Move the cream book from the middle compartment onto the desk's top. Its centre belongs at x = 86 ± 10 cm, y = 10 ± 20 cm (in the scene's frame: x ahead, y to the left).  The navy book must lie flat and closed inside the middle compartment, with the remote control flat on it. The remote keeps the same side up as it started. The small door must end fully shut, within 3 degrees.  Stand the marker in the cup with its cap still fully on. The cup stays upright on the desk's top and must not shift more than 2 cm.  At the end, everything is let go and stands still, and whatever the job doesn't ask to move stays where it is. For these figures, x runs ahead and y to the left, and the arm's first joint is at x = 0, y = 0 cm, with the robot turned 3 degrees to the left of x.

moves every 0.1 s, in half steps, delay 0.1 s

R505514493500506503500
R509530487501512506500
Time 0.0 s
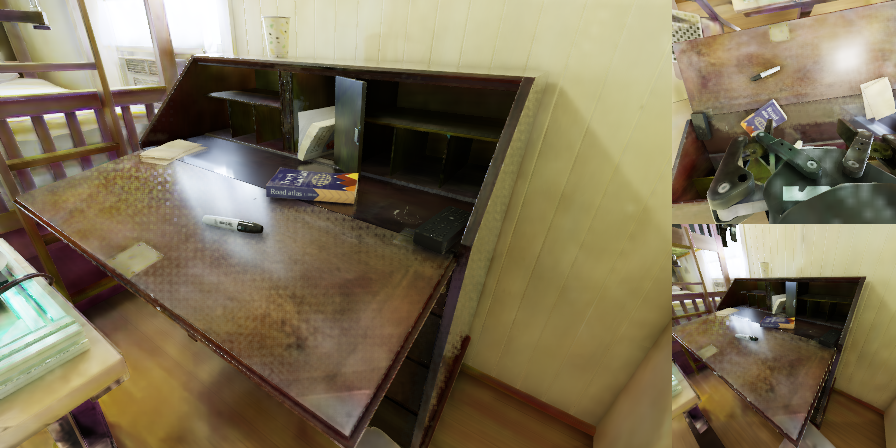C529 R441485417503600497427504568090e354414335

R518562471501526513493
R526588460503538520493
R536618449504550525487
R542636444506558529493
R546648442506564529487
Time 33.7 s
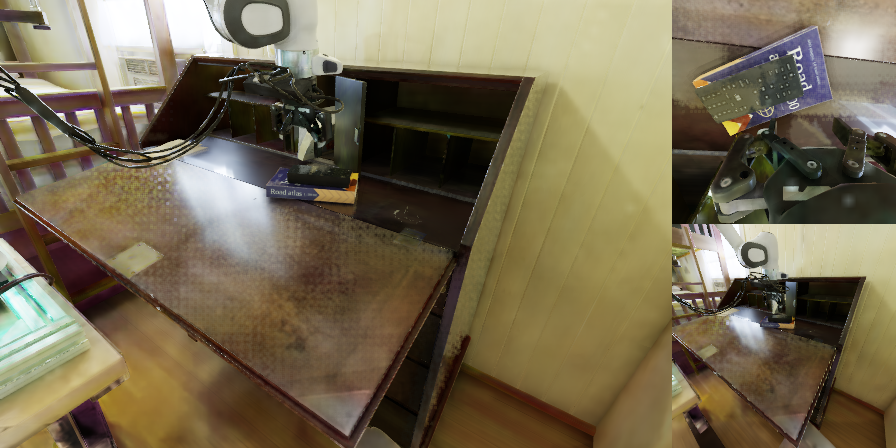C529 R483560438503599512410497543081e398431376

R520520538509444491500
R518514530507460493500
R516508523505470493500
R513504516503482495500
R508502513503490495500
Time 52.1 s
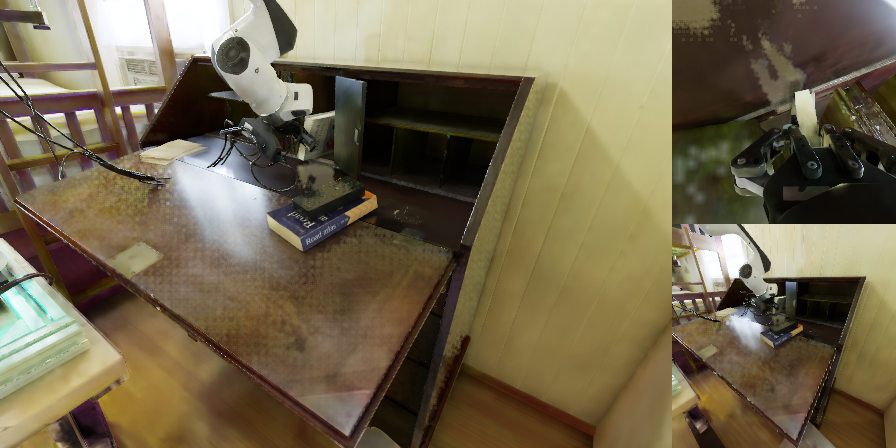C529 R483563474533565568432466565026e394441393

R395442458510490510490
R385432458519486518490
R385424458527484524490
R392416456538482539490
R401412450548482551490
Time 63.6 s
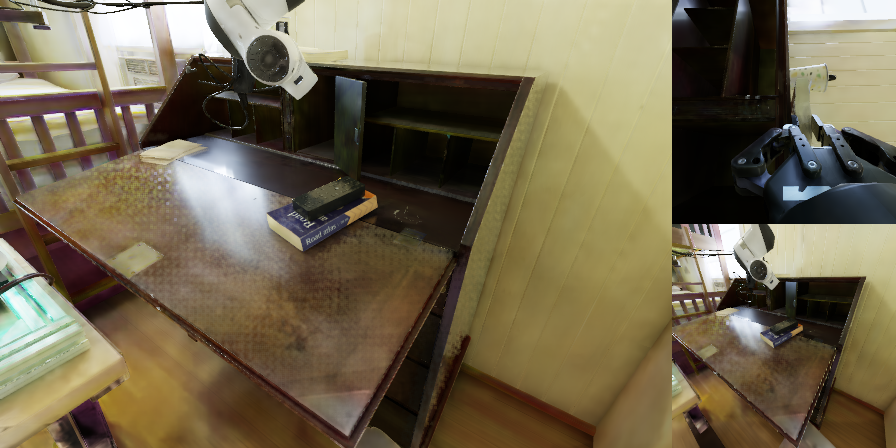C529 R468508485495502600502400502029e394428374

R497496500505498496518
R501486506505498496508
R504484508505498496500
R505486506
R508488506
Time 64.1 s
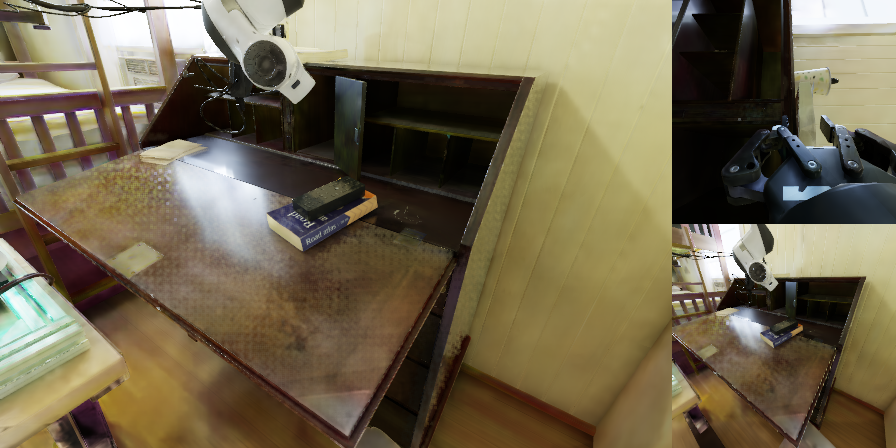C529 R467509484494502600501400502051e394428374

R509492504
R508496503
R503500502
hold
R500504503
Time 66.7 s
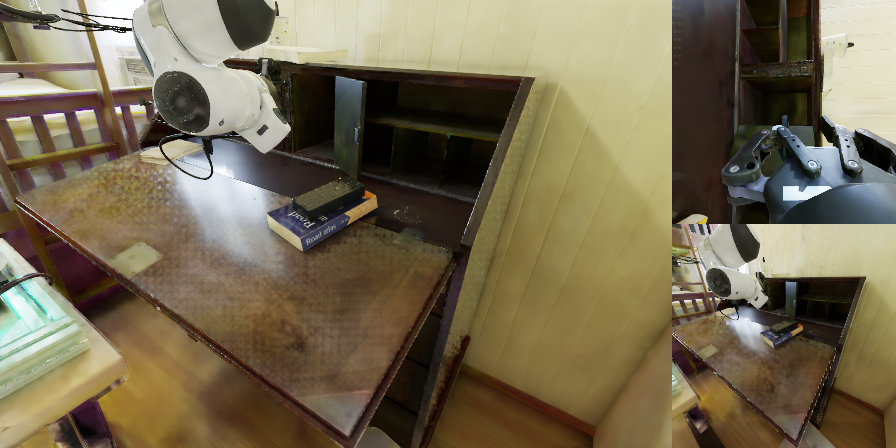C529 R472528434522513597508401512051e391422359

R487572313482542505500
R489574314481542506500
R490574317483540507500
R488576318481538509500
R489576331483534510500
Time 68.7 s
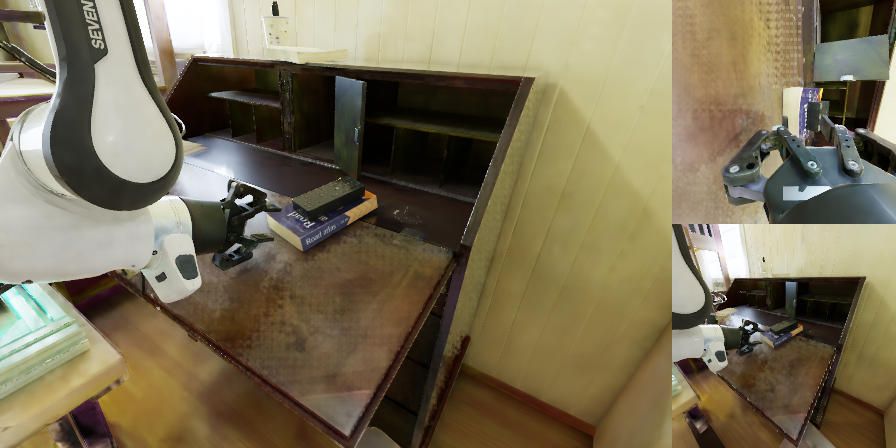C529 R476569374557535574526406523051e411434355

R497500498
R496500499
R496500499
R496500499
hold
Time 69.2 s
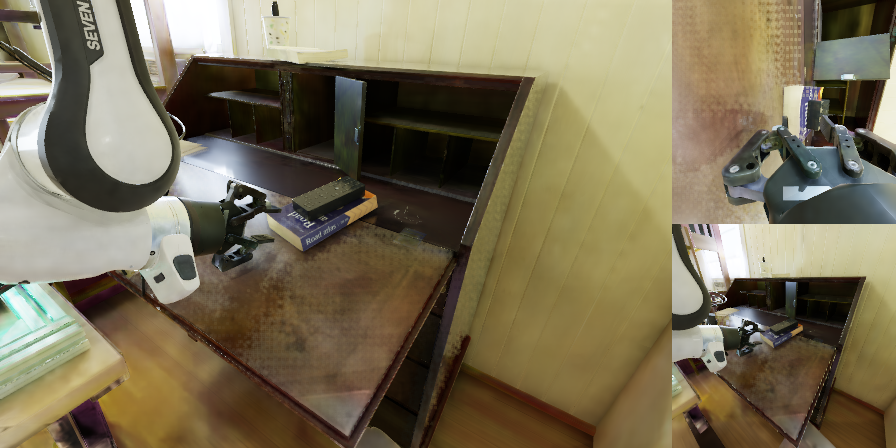C529 R476570374558535574526406524051e411434355

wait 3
R516496509
R531494519
R538494526
R541496532
R539498532
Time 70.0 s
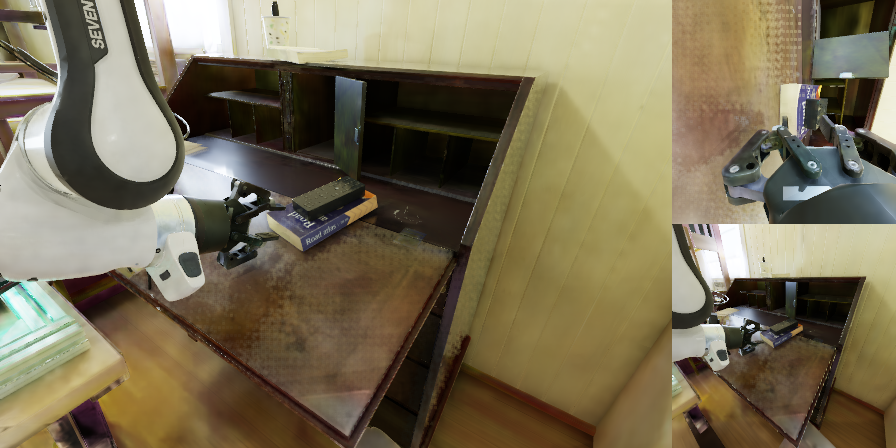C529 R478569375559533573524406523051e411434356

R537502531498500506500
R537500531500500507500
R539498535501500508500
R543494540501500508500
R545492544501500508500
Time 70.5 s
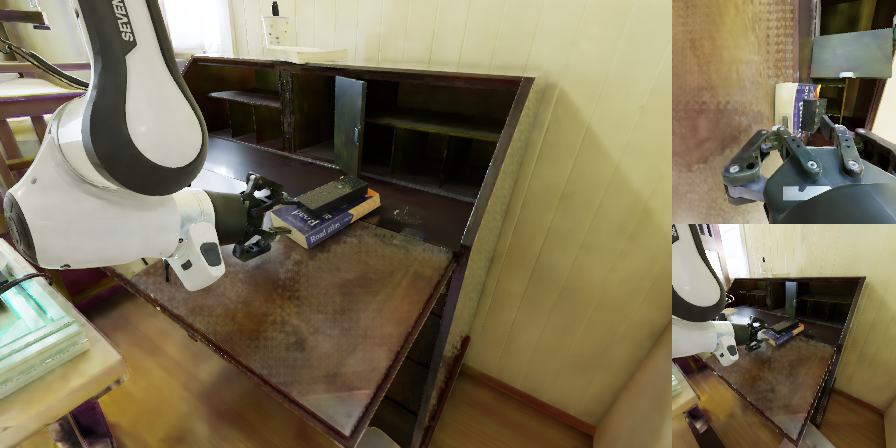C529 R483568379560534573524406524051e411434357

R542492542500500507500
R538490539501500506500
R530492531503500507500
R521494522503500507500
R516498516503500507500
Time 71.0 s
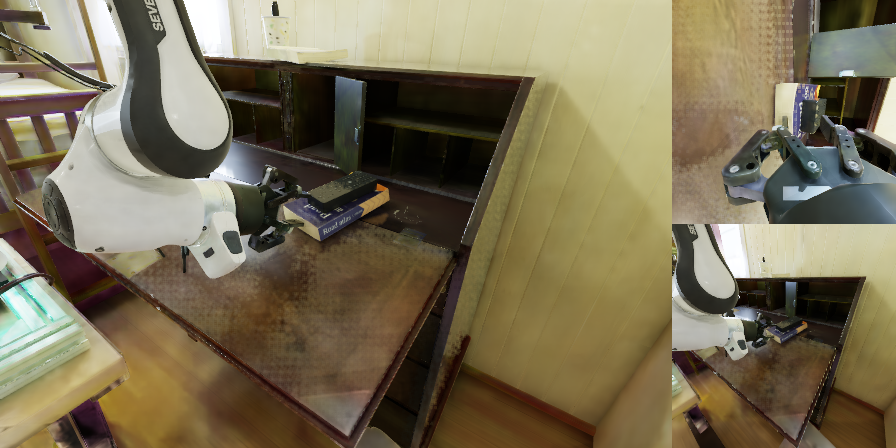C529 R488567383559534573524406524051e410434359

R514498512501500506500
R502502504501500506500
R493506493501500506500
R486508488501500506500
R480510483501500506500
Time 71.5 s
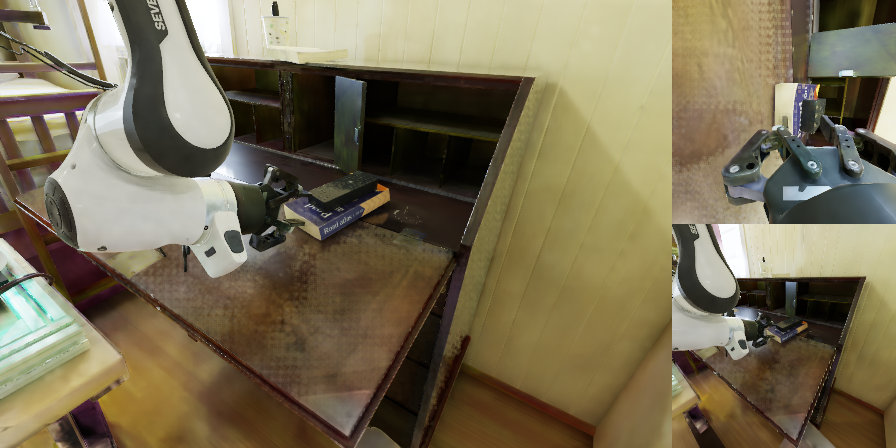C529 R488567383559534573524406524051e410434359

R483510483
R486506485
R490504490
R490502493
R490502493
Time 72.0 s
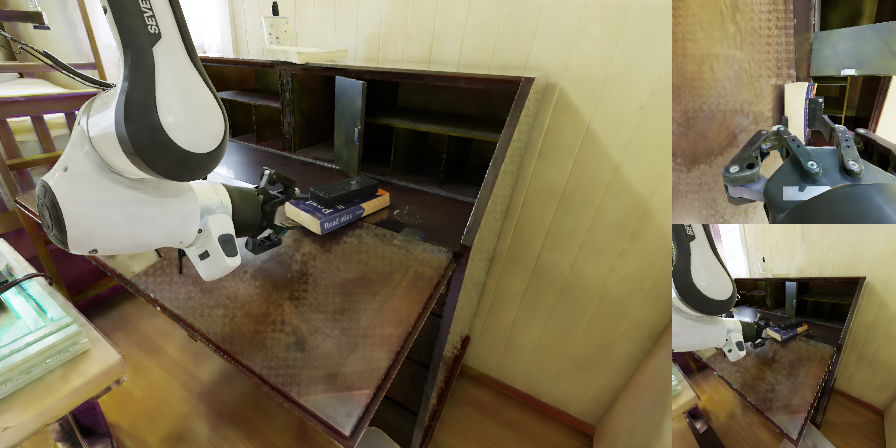C529 R487568382560535572526406524051e410434359

R490502493
R492502494
R492500497
R496500499
hold
hold
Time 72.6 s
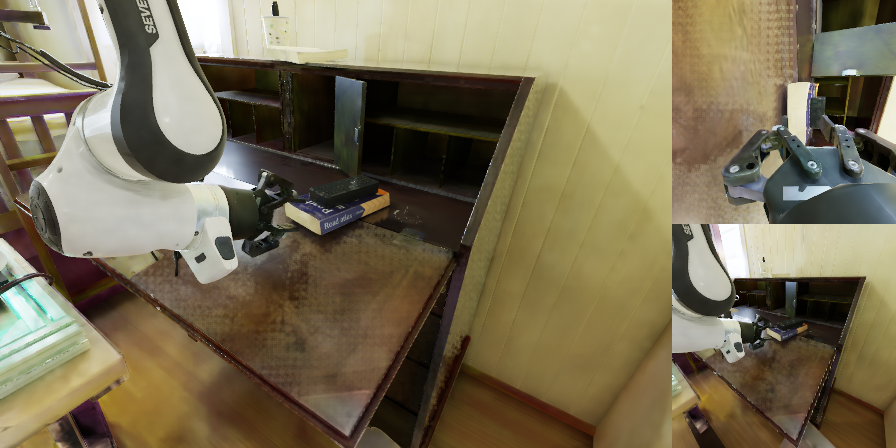C529 R486568381559536573526407524051e410434359

hold
hold
hold
hold
hold
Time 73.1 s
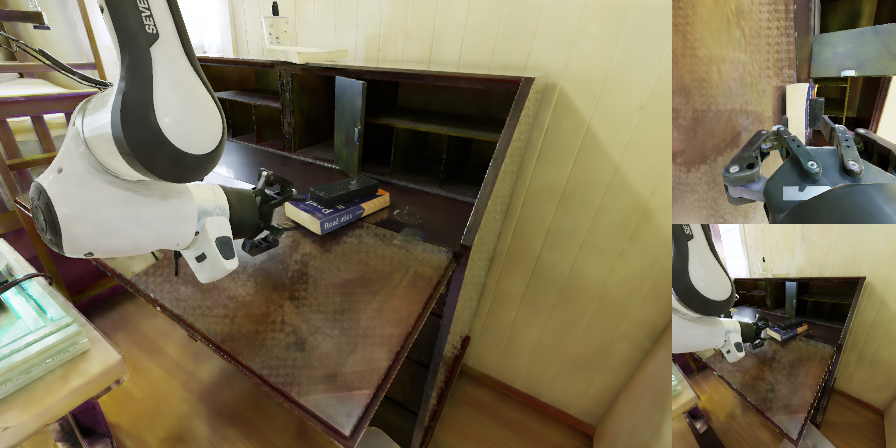C529 R486568381559535573526406523051e411434359

hold
R503510500
R504518501
R506524499
R509526501500498500500
R512520501
R513514502
R519508508
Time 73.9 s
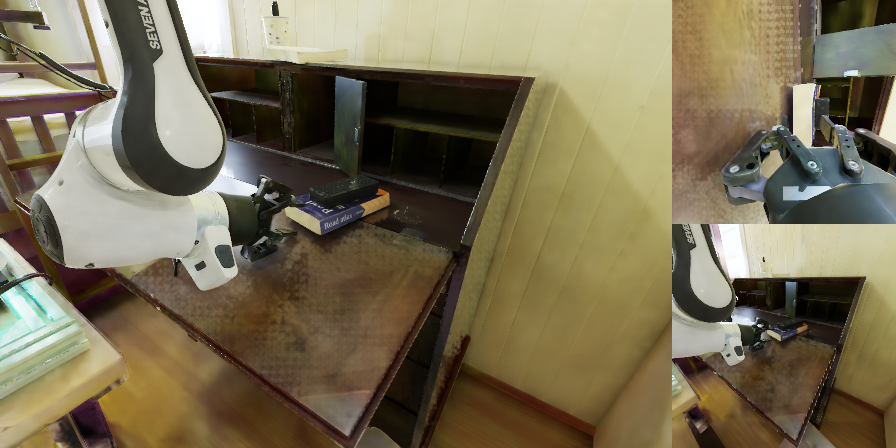C529 R485571381558535574527406523051e413436359

R523504516
R527500521
R529502525
R529504528
R531506529
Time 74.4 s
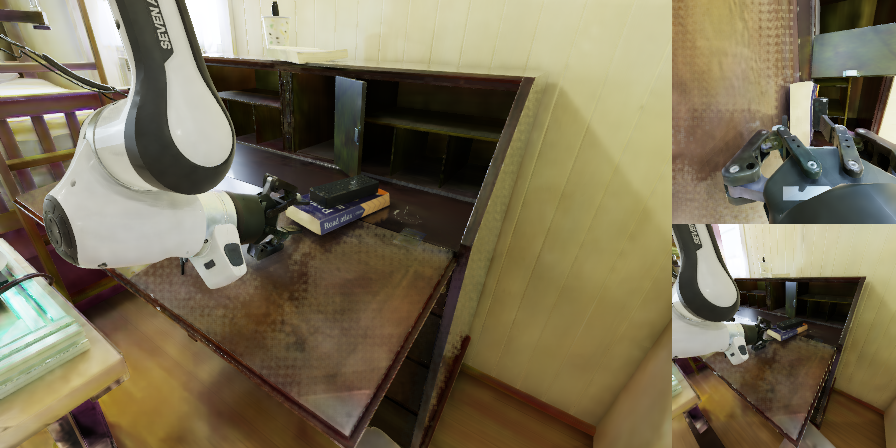C529 R488570383558533575526406522051e413437360

R529506525
R527508521494502501500
R525508517494504501500
R521508515494504501500
R520498517500504497500
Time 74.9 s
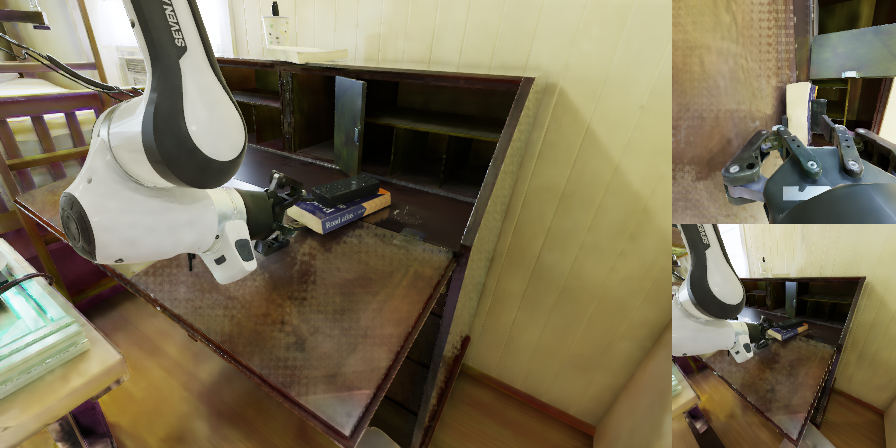C529 R489569385557533575525406522051e413437360

R521490519505504493500
R522480521508504489495
R526472523512506484495
R528468520514506480494
R527466517515506479500
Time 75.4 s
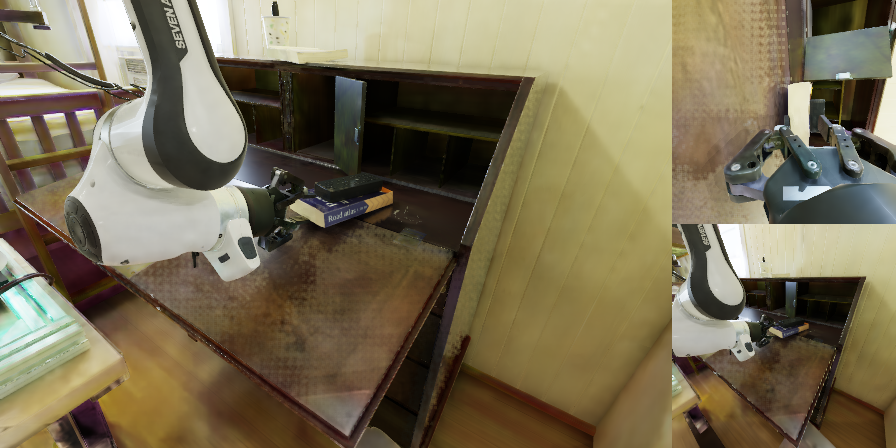C529 R490567387557528577523404518045e414438360

R526472511511506481500
R526478508508506481500
R526484511503506485500
R527490514501506488500
R527492514500506490460
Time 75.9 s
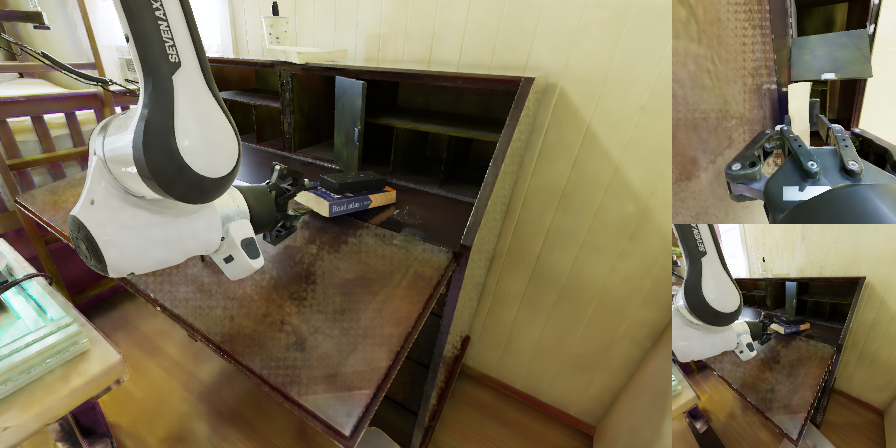C529 R491563388559519578517402511043e415439360

R527494514498506489460
R526494511498504489460
R525496510497504490470
R523496509499504492473
R520496509499506492473
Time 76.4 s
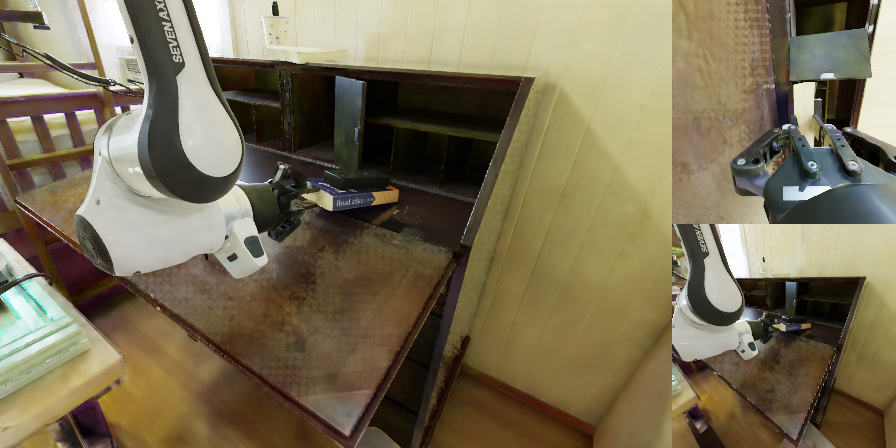C529 R492563389559519578516402511027e415439360

R520496509499506492473
R520496509499506492490
R517496507499504492490
R515496503499502494490
R510494500
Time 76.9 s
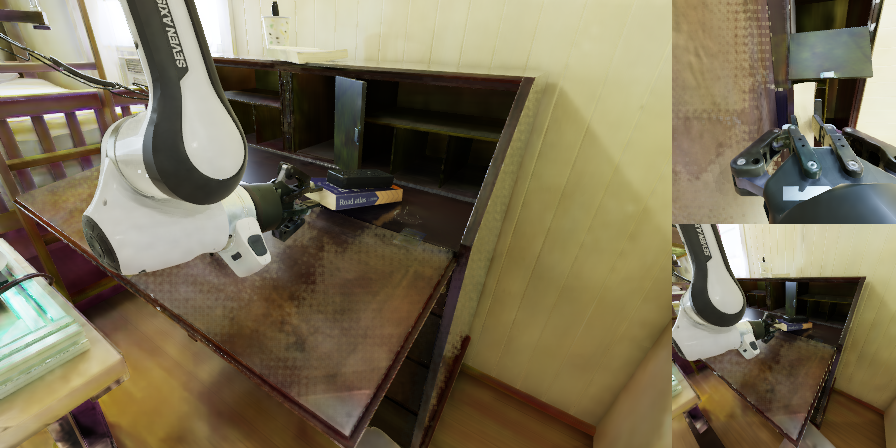C529 R494563390561517577514402511027e416440360

R505496496
R502496497
hold
hold
R498498503
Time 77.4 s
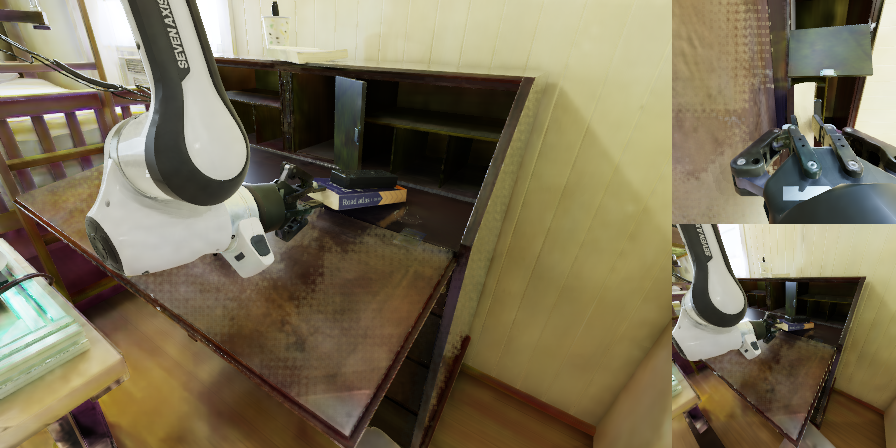C529 R495563390561517577513401511027e416440360

R498498503
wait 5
R493484500499498502490
R488470499498496503490
R462468512497490505490
R434468524497482505490
R398474541497472505490
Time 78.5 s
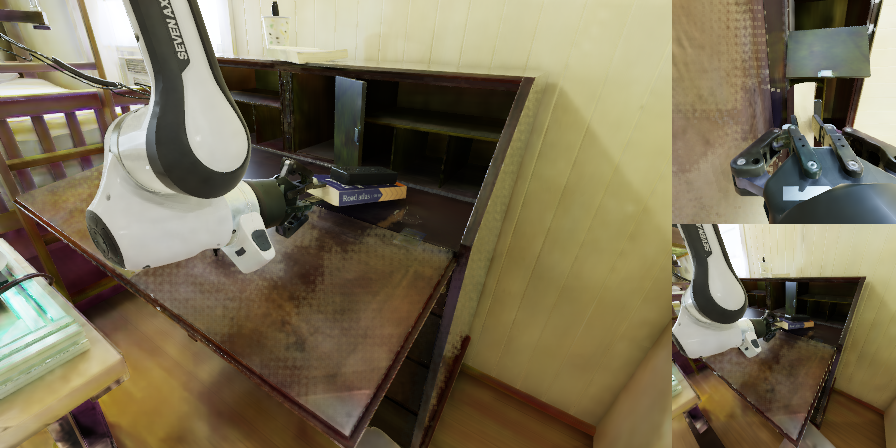C529 R494561391560517578513401512027e415438360

R376482552498466503490
R364484561498464503490
R362484564499464502490
R370480577500468500490
R379476589503472500490
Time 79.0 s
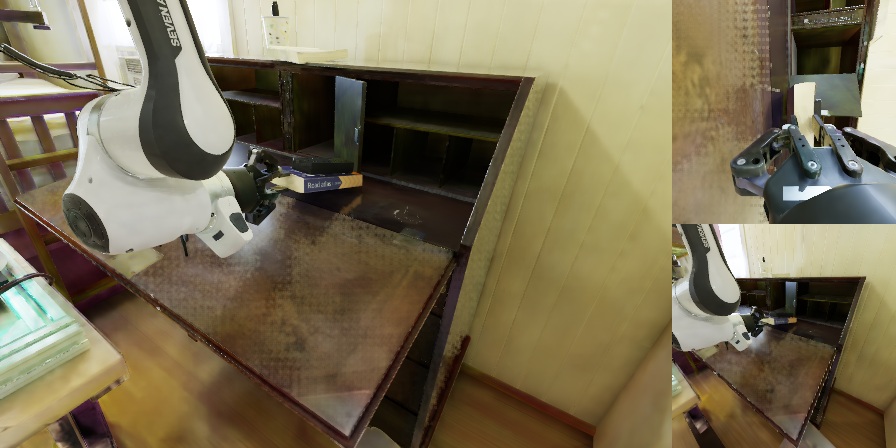C529 R475560401544520587512402516027e410434360

R398476600503482500490
R412478607503488500490
R436482609500498500490
R452488610499504502490
R463490601497508500490
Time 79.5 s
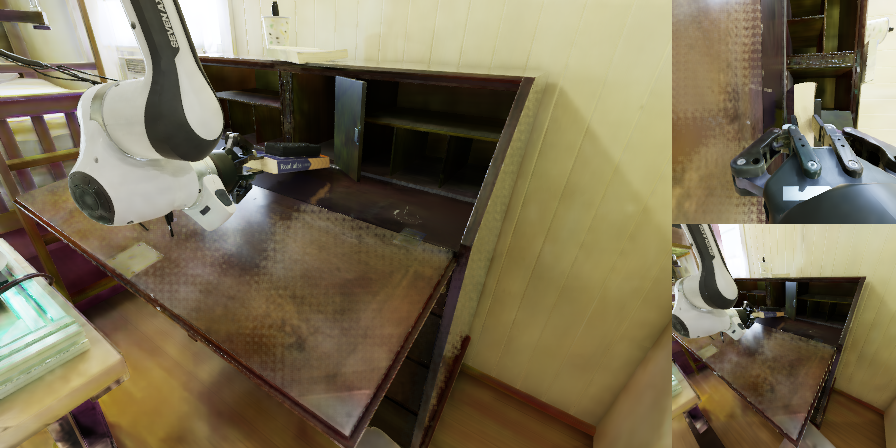C529 R460558420537518591510402515027e404431364

R469492593497508500490
R476494566497508500490
R481494545
R489494519
R494494505
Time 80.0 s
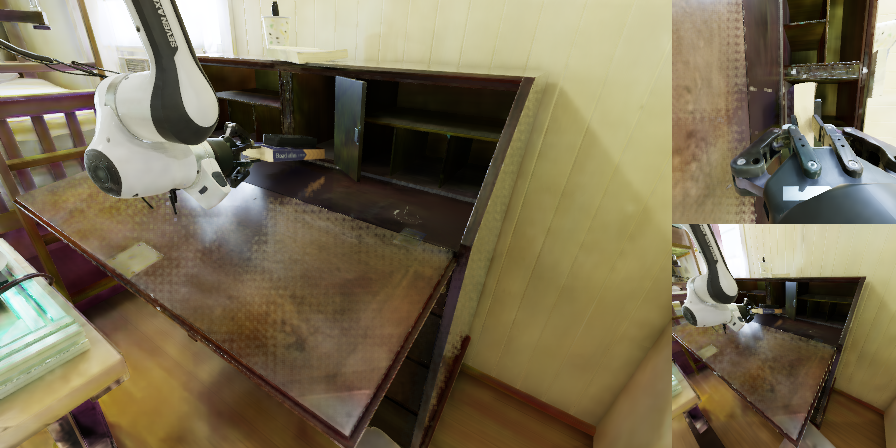C529 R456557436540518590511402515027e399429370

R497494498
R497496498
R494496498
R494496498
R494494498
R494494501
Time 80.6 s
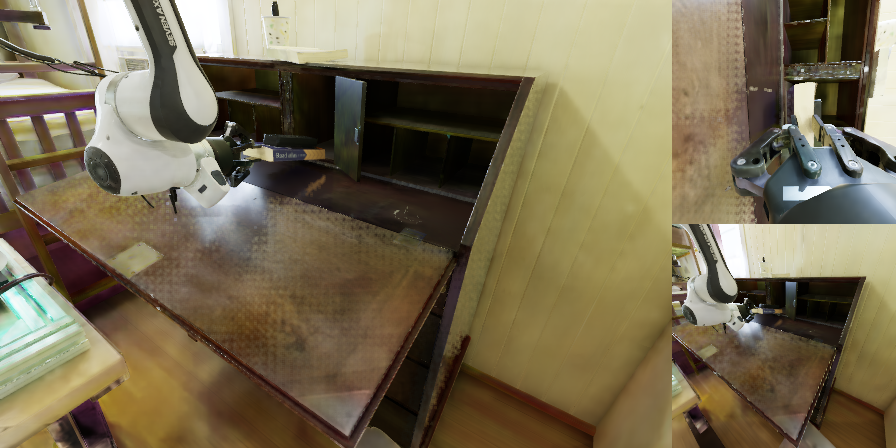C529 R456557437541519589511402516027e398429370

R494496501
hold
hold
R502502497
R504502498
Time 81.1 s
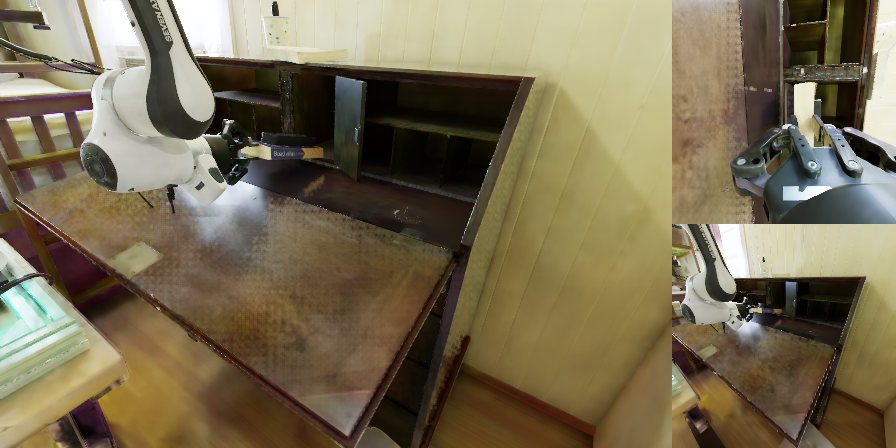C529 R455556437541519589511402516027e397428370

hold
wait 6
R511498515502496501490
R521494532502490501490
R537492555502488501490
R544498573502486504490
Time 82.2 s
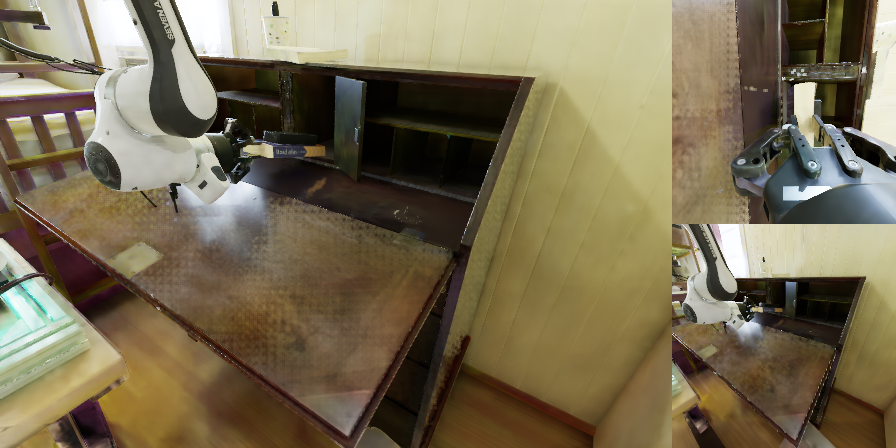C529 R457555438541518589510402516027e397428370

R552506590500488507490
R556514601500490507490
R559520607499492509490
R565524609500494507490
R571526608501498508490
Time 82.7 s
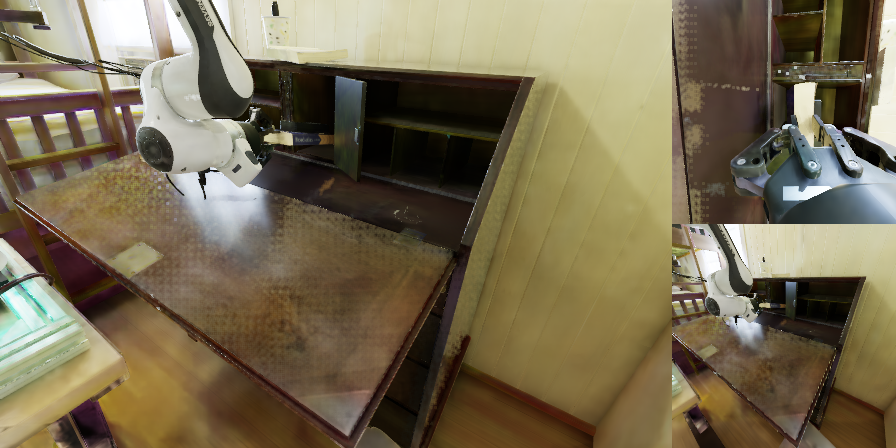C529 R466552453536518591508402516027e398431375

R573528608501500508490
R573528605500500507490
R573528605500500507490
R565528592500502507490
R557530582500502507490
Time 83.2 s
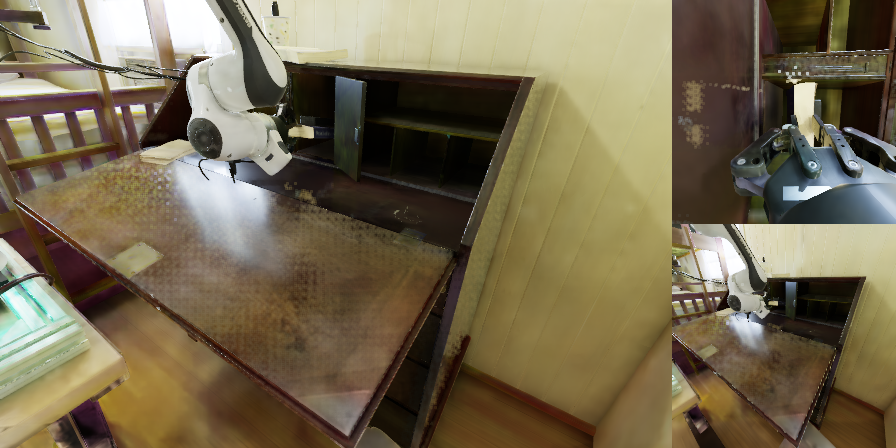C529 R477552471535518592508402516027e402438383

R551534570499502509490
R547534562499502509490
R545534558499502509490
R545534558500502510490
R543534557501502508490
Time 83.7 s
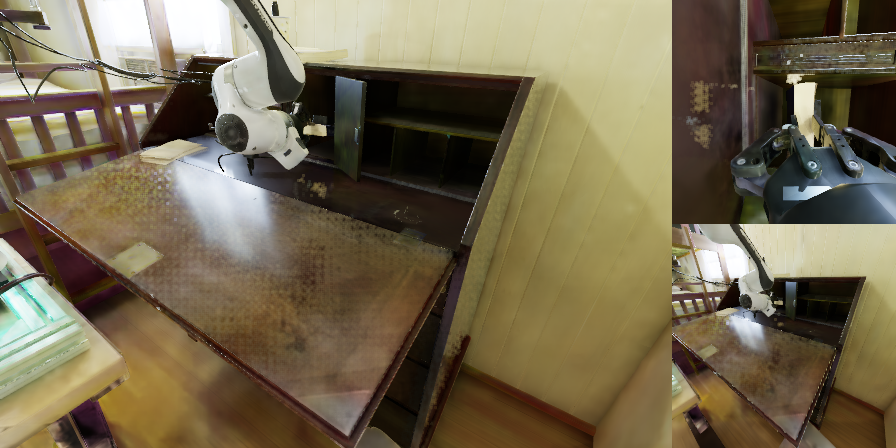C529 R485554483535519592509402517027e405444388

R543534557500502507490
R540534550500502507490
R535532544499502509490
R527528531500502507490
R518526520500502507490
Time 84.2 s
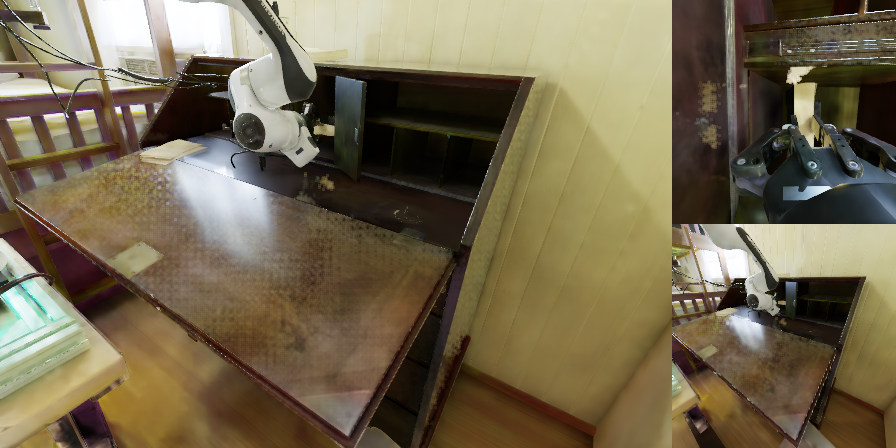C529 R490555491535520592509402518027e407450392

R514522515496504509514
R512520511492506511514
R509528511486506517517
R507540507478504521510
R502552504473502525505
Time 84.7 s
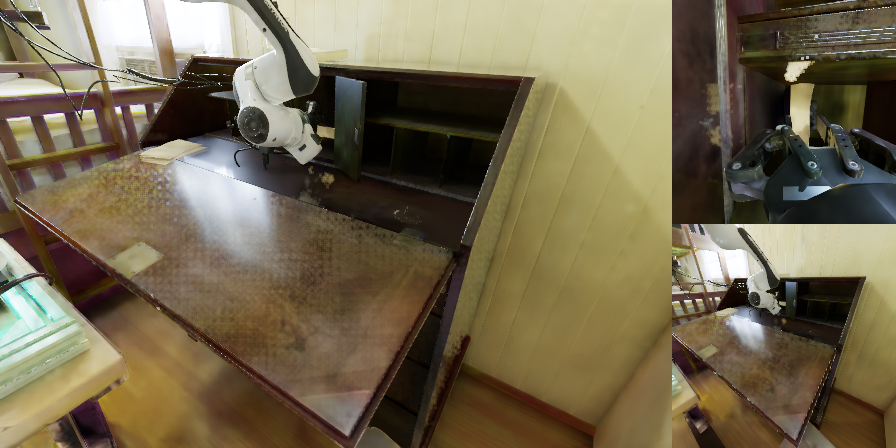C529 R492556493536524590512403521043e406451393

R499558502469500527500
R496554495474500523505
R495552489476500520500
R487548476484500516500
R481544467489500512500
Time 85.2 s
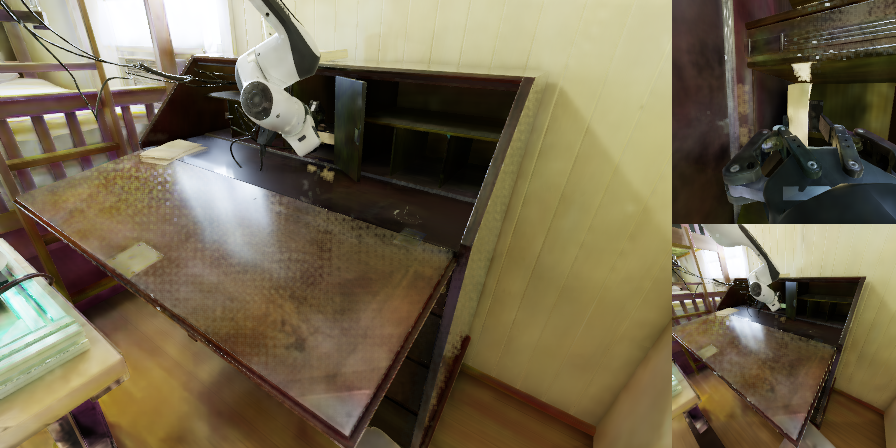C529 R492560493534540585522409534049e405451394

R473534454491500509500
R464524443493500510500
R450504421494498508500
R439486403495498507500
R434476400497498505500
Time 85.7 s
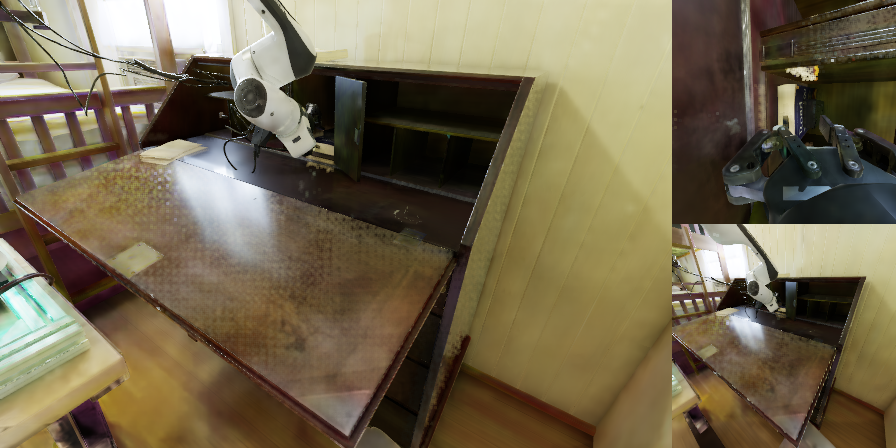C529 R489561488533543584525410536049e403448393

R433474401
R440482419
R450492436
R463504455
R474514467
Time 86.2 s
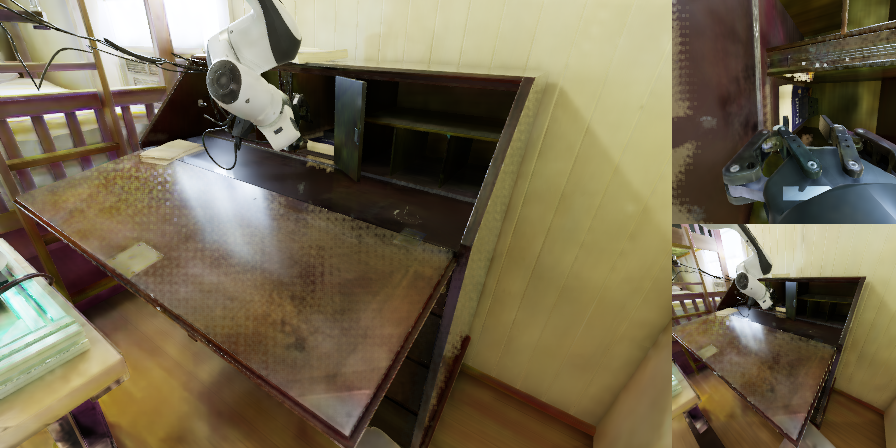C529 R482554476534544583526411537049e398437385

R480520476
R485522480
R488524482
R490522483
R493520485
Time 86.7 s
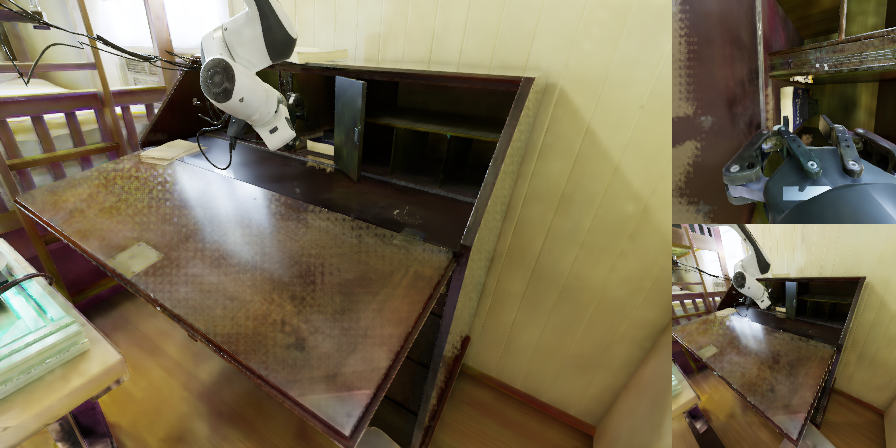C529 R480554474533544583527411537049e397435383

R494514491
R497508498
R498504503
R498502506
R499502504
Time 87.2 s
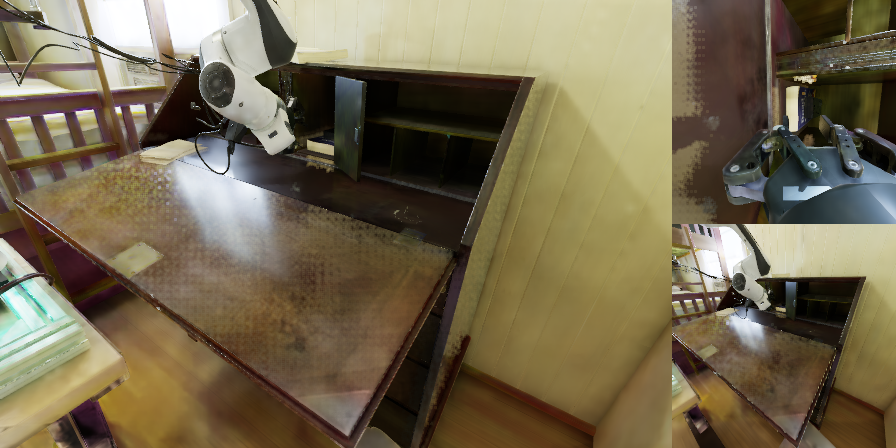C529 R479555472532545584526411538049e398435383

hold
R504502501
R504502501
R504502501
R503502502
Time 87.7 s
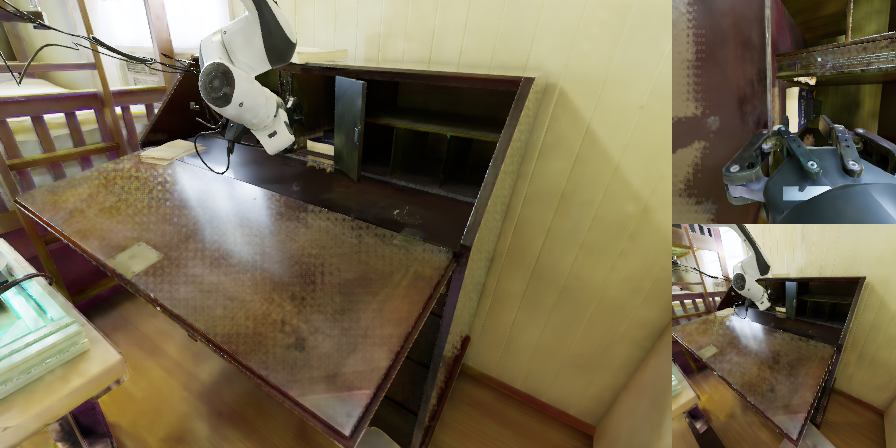C529 R478555472532545584526411538049e398435382

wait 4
R508498481496496499494
R512496459494492498494
R521486417488484499482
R530474381487478501487
R534458350484474501474
R531448331483470503485
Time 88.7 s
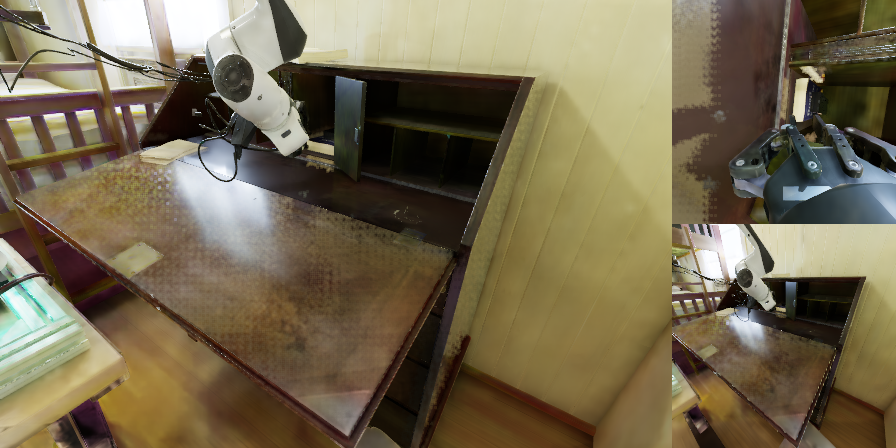C529 R483556461524551583518414548030e400434379

R539444337483468503471
R550442352480466503481
R579444392479464505485
R611448429478464504491
R638456470478466504500
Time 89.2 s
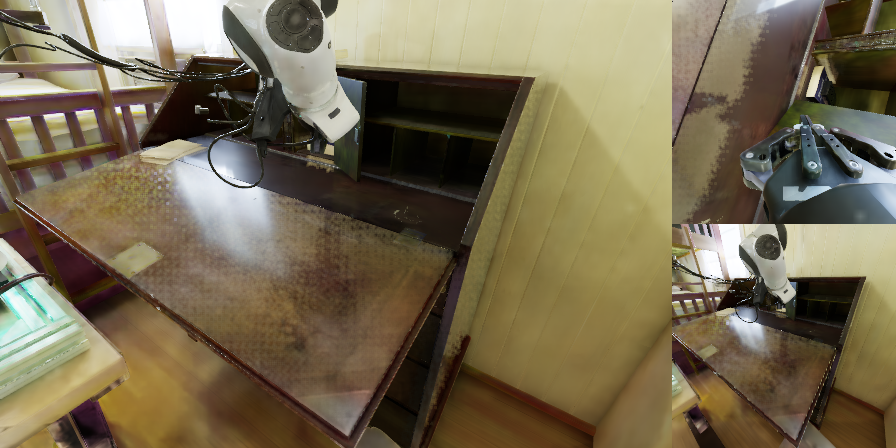C529 R496547432505562578503421562000e404432368

R654472496476466503500
R647488510478470504500
R636500515480474503500
R605508528482478505500
R581510538485482504500
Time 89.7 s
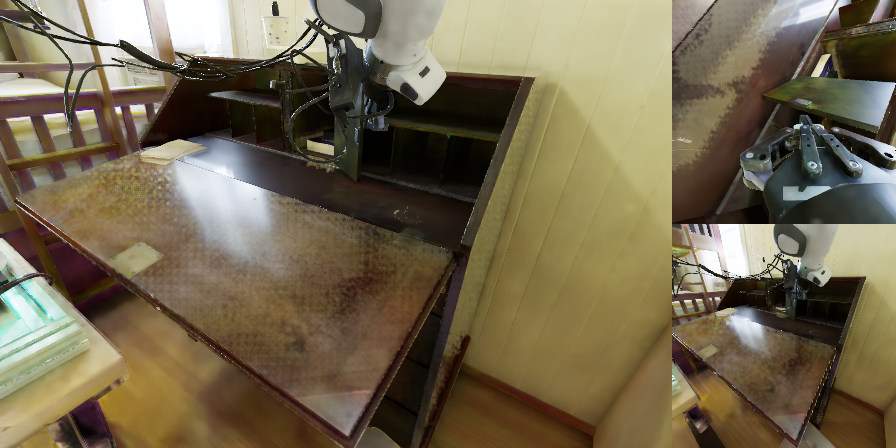C529 R520539428491571570488429570000e416444370

R540512562488488504500
R507514581492492504500
R479512575495496504500
R461508563495500504500
R454500534
